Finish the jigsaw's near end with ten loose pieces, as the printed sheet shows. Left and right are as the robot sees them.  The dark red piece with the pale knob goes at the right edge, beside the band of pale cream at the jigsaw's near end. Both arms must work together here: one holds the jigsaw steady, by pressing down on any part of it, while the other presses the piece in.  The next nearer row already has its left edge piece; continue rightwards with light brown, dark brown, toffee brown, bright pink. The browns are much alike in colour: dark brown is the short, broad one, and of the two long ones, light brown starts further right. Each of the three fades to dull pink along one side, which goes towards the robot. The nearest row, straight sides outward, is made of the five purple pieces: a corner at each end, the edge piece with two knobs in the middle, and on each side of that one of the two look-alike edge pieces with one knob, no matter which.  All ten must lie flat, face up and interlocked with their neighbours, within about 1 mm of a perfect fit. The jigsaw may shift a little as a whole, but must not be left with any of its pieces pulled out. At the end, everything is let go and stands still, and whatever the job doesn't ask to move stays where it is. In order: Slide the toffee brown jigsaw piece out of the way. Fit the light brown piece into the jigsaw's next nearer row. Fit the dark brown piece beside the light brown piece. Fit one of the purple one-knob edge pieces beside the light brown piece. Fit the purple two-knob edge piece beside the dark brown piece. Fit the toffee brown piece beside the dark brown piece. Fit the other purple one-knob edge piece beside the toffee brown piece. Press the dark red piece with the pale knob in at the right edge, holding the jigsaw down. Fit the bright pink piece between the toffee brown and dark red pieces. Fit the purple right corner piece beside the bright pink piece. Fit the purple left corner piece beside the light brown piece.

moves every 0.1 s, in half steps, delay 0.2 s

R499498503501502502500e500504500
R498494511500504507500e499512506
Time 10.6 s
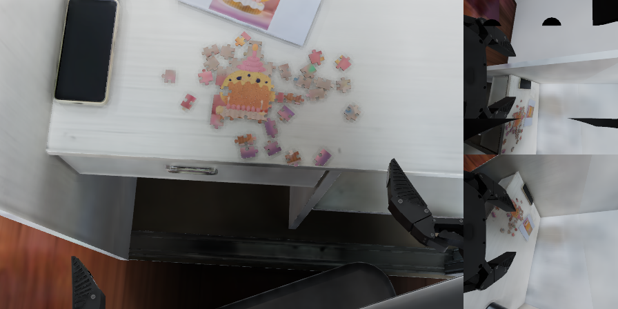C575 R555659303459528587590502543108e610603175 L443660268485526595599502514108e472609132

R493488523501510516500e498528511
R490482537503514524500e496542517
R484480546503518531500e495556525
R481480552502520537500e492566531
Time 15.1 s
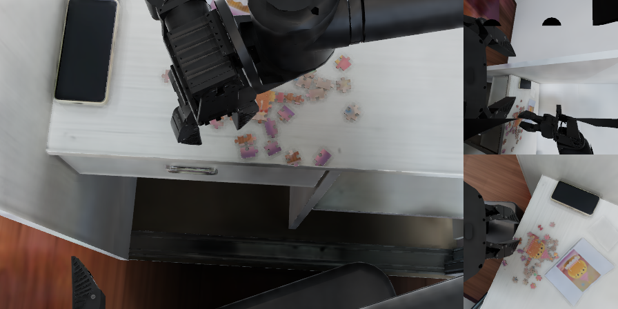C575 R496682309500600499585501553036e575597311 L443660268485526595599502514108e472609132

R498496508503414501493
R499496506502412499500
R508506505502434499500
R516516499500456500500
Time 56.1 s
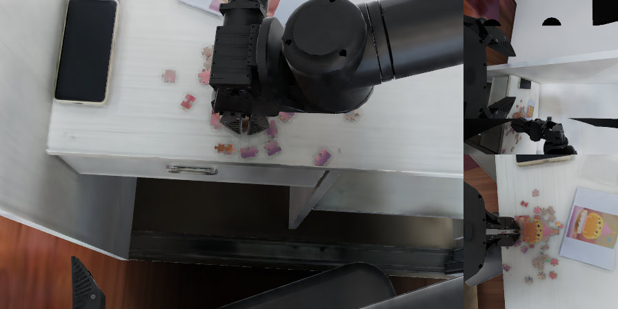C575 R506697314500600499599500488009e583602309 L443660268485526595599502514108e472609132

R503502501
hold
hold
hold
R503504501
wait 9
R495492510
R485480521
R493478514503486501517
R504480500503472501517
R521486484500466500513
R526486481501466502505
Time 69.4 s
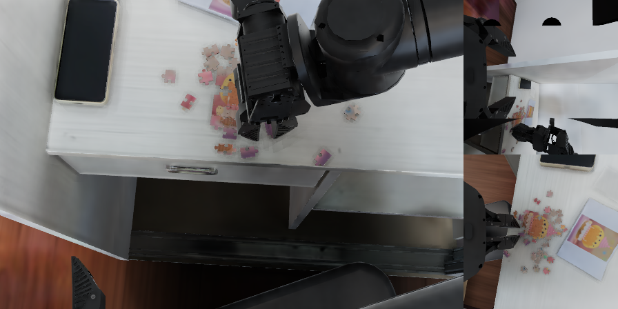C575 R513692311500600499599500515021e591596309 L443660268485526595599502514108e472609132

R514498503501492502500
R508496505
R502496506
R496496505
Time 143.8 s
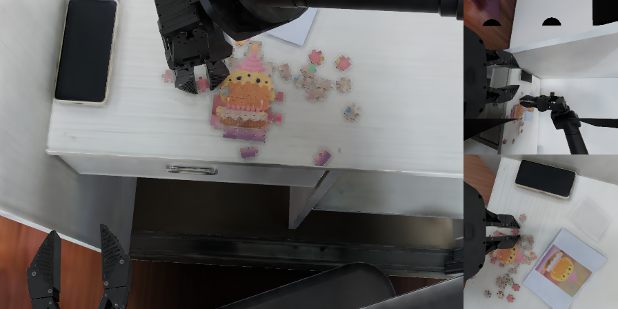C575 R490698331500600500597500525019e563601308 L457663272486526595599502514050e445612136

R502492496
R502478496
R524476482500510500500
R543480468501520502500
R554490454498520501500
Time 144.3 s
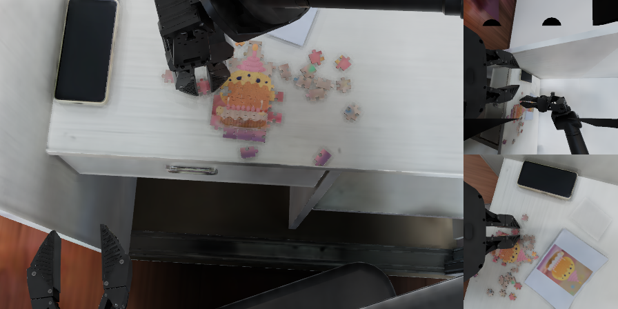C575 R491695329500600501598500522019e567601309 L457663272486526595599502514050e445612136

R553494449497520499500
R554496451500520500500
R551498453500518500500
R537498465498512501500
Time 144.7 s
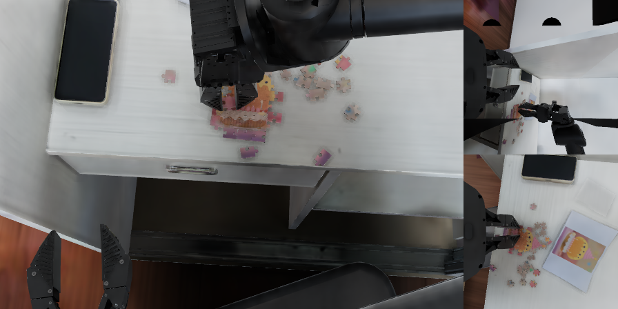C575 R502694320500600501600500506019e580602309 L457663272486526595599502514050e445612136

R530496473500510500500
R528496477500510500500e526488500
R525500477500510500500e520484502
R522498486501508497500
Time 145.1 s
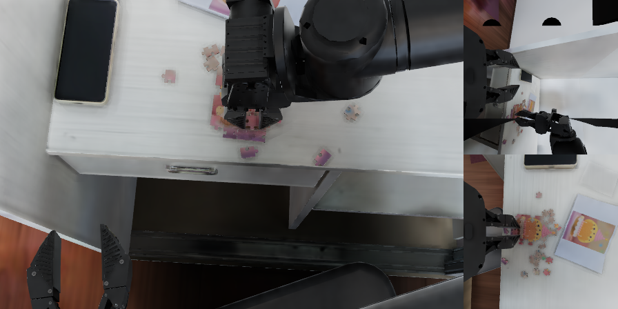C575 R510694313499600500600501496019e589603308 L457663272486526595599502514050e445612136

R519498488499506498500
R515498490
R515500490500504500500
R512500490500506500500
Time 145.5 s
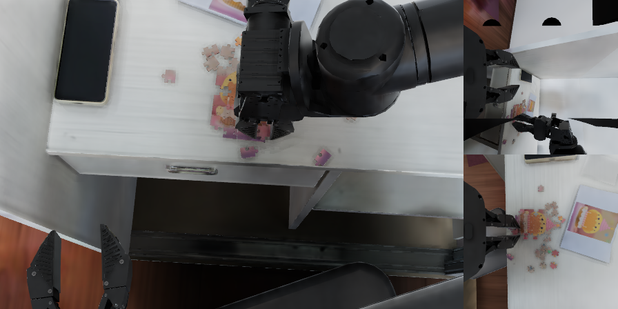C575 R513693311500600500600500493019e592602307 L457663272486526595599502514050e445612136

R514500489e507486503
R512500490500504500500e505484504
R507498500
hold
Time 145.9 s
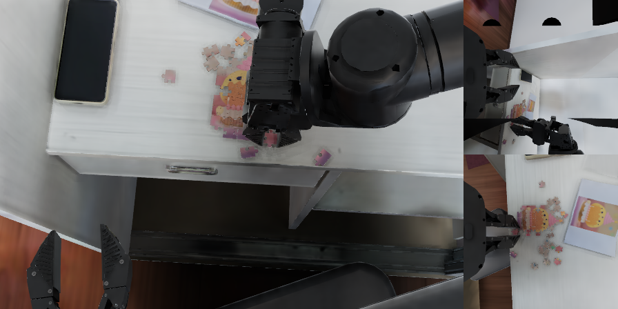C575 R515694309499600500599501489019e594601307 L457663272486526595599502514050e445612136

hold
hold
R502502511
R504506517
R505508518
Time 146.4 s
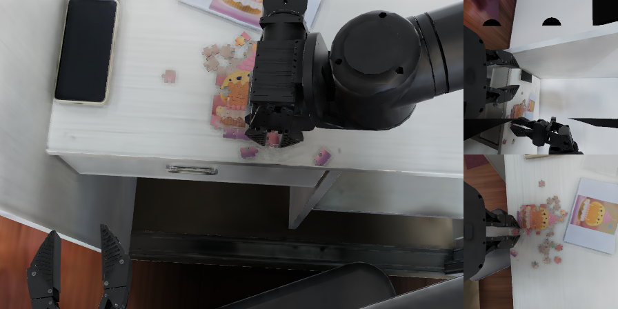C575 R515694310499600500599501489019e594600307 L457663272486526595599502514050e445612136

R504506514
R503506512
R501508513
R500508512499498498500
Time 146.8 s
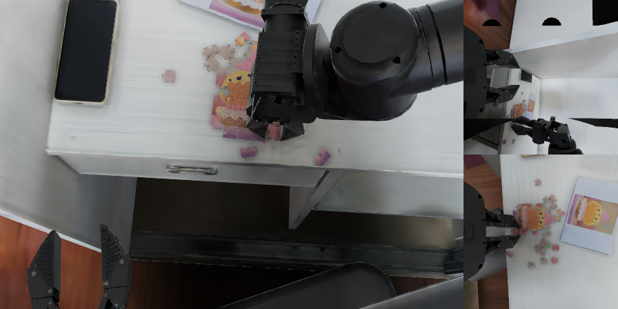C575 R516695313499600500599501489019e594600308 L457663272486526595599502514050e445612136

R500506507
R499506506
R501504502
hold
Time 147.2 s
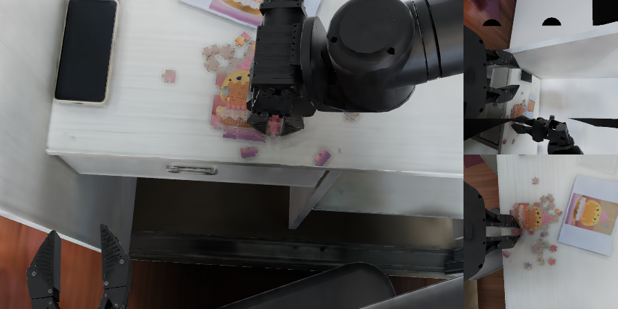C575 R516697314500600500599500489019e593600308 L457663272486526595599502514050e445612136

hold
hold
hold
hold
hold
hold
hold
hold
hold
hold
hold
R501500502
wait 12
R498500501
R498502501
hold
hold
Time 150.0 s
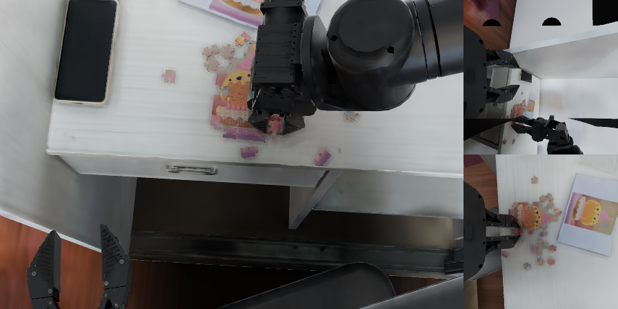C575 R516697314500600500599500489019e593600308 L457663272486526595599502514050e445612136

hold
hold
hold
hold
hold
hold
hold
hold
hold
hold
R499500498
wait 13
R502500499
hold
hold
hold
hold
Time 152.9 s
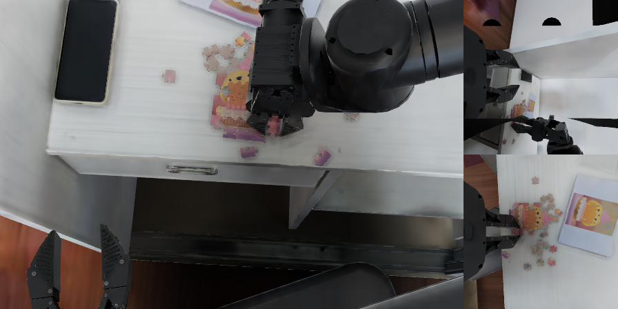C575 R516697314500600500599500490019e593600308 L457663272486526595599502514050e445612136

hold
hold
hold
hold
hold
hold
hold
hold
hold
R501500502
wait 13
R500500500500500500514
R500500500500500500505
hold
hold
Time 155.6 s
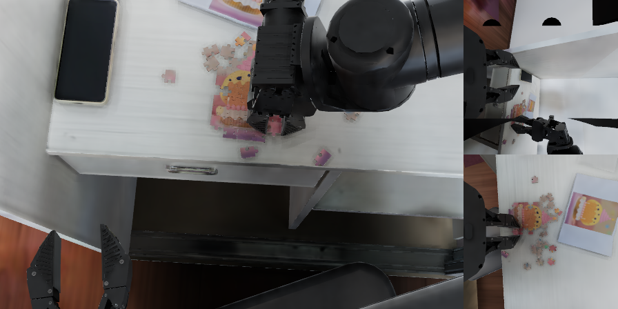C575 R516697314500600500599500490025e593600308 L457663272486526595599502514050e445612136

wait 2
R500494500
R500490500
R499492498501500502485
R500496496501500502485
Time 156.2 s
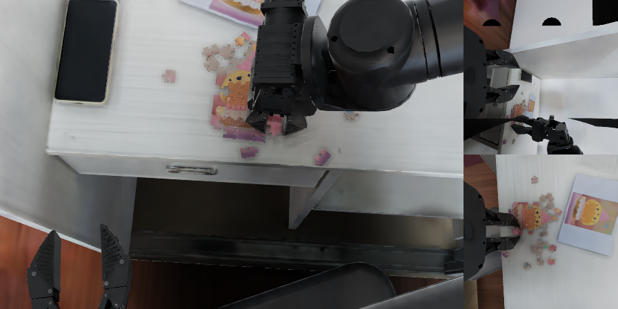C575 R516696314500600500599500490024e593600308 L457663272486526595599502514050e445612136

R498502497500500500489
R499508498
R501514494
R504514491
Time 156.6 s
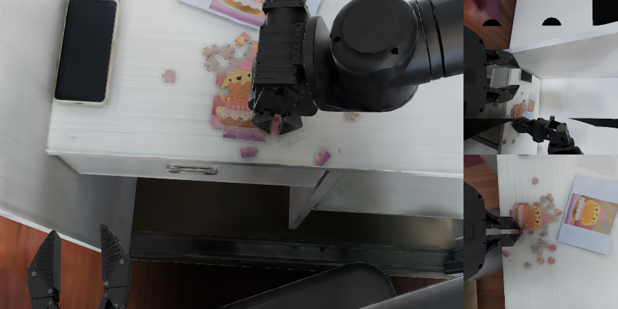C575 R516696314500600500599500489010e594600308 L457663272486526595599502514050e445612136

R502510492
R502508492
R502508492
R501506494
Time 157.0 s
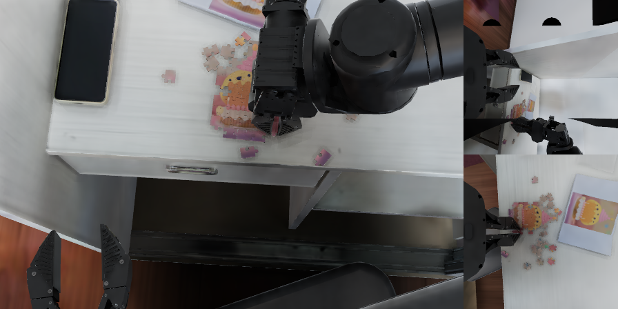C575 R516697314500600500599500489009e593600308 L457663272486526595599502514050e445612136

R500504496
R501504494
R501504494
R501504494
R501504494
R501504494
R501504494
R501504494
R501504494
R501504494
R501504494
R501504494
R501504494
R501504494
R493494504
R488482515
R490478499500500500515
R493478481501500502515
R498486471500500500512
R500490481500500500505
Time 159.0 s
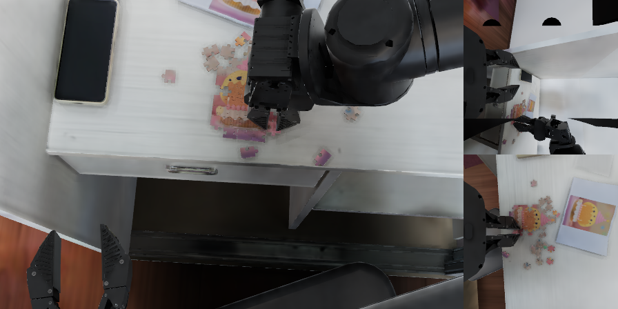C575 R515694313500600500599500489019e593599308 L457663272486526595599502514050e445612136

R499496484
R500498486
R501500483
R501502483
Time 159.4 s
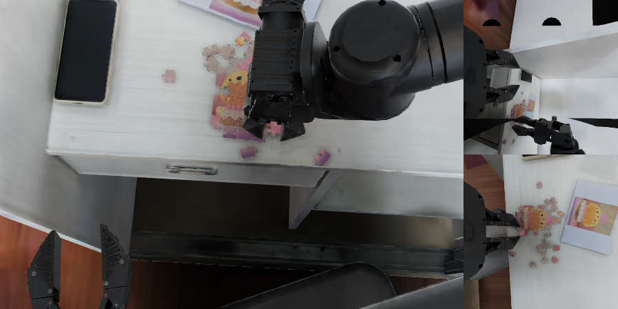C575 R515692310500600500599500489024e594599308 L457663272486526595599502514050e445612136

R502502480
R502502480e495492503
R501502487e495492503
hold
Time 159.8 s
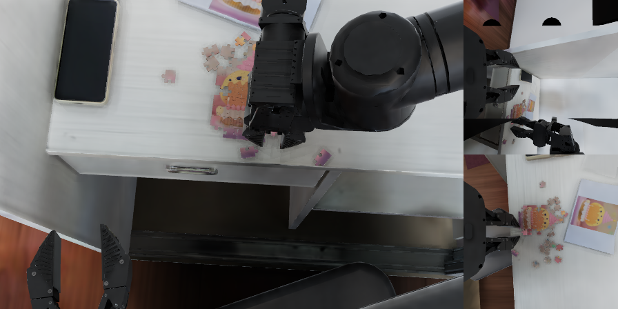C575 R515693307500600500599500489024e593599308 L457663272486526595599502514050e445612136

hold
hold
R500502507
R502506518
R503508524500498500500
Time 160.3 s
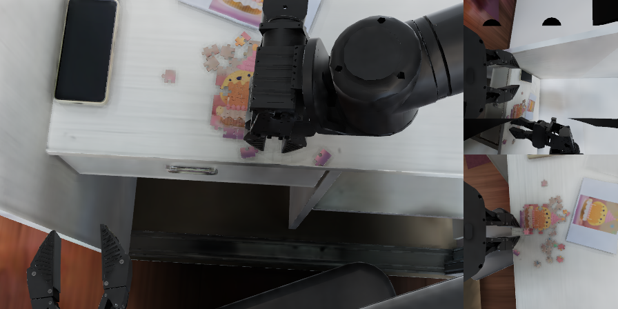C575 R515693307500600500599500490024e593599308 L457663272486526595599502514050e445612136

R504508521
R505506516
R503510508501500513500
R500512504502500525500
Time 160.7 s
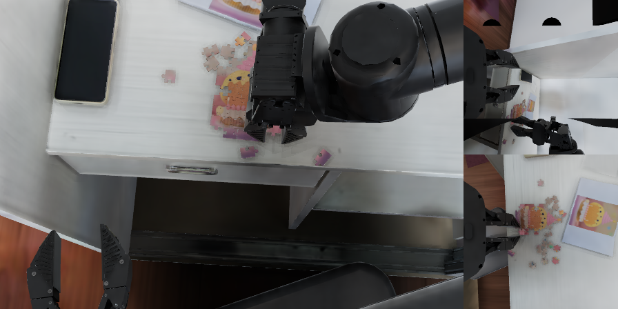C575 R516694311500600500600500491024e595598308 L457663272486526595599502514050e445612136

R508514497500500514500
R507512496
R500508496
R501508497
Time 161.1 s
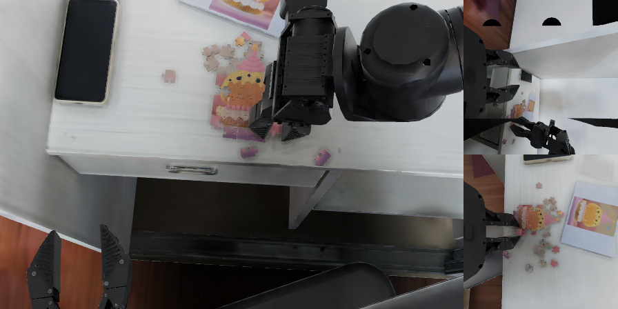C575 R516696312489599501599511491024e600599306 L457663272486526595599502514050e445612136

R501506497
R502504499
hold
hold
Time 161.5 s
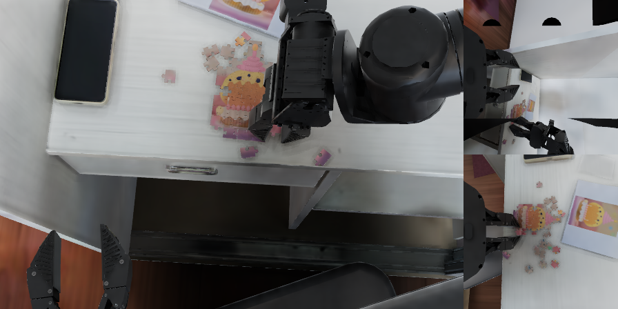C575 R516697311489599501599511491024e600599306 L457663272486526595599502514050e445612136

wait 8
R500500500500500500491
R500500500500500500491
R500500500500500500493
hold
hold
hold
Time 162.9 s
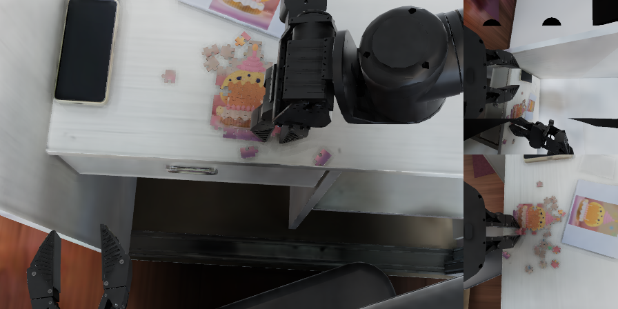C575 R516697311489599501599511491018e600599306 L457663272486526595599502514050e445612136

R500500500500500500507
hold
R500498500
R500494500
R500490500
R498486501
R498484501
R498482501
R498484501
R498488504
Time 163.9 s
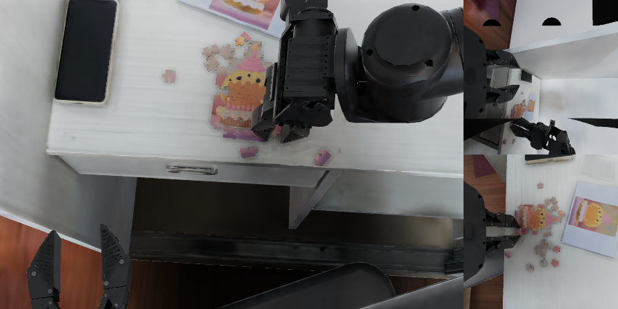C575 R516695311489599500599511491018e600598306 L457663272486526595599502514050e445612136

R499492503500502488500
R501492502498502475500
R492494503499498484500
R493496504
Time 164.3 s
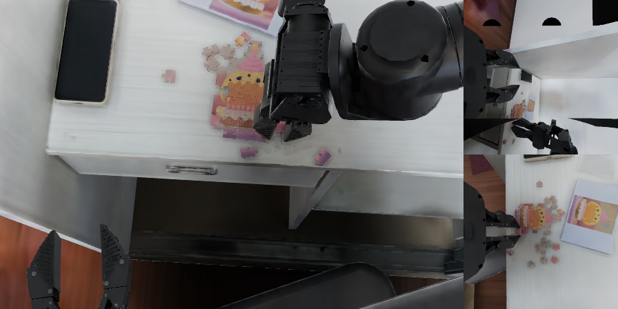C575 R516693311499600500600501491018e597598307 L457663272486526595599502514050e445612136

hold
hold
hold
R514502500
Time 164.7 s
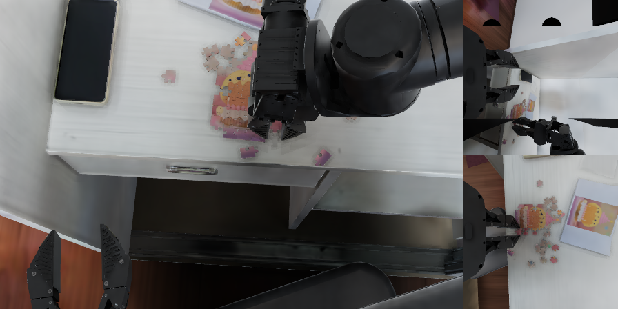C575 R516693311500600500600500491018e595598308 L457663272486526595599502514050e445612136

R526506500
R522506500
R517504501
R517504501
R519504500
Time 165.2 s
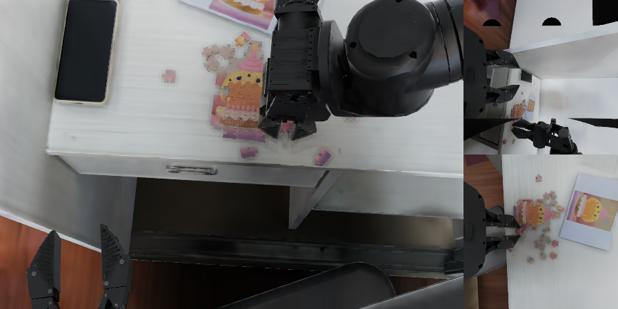C575 R521694312500600500600500491018e598597307 L457663272486526595599502514050e445612136

R513504499
R506508498
R502514499
R502514499
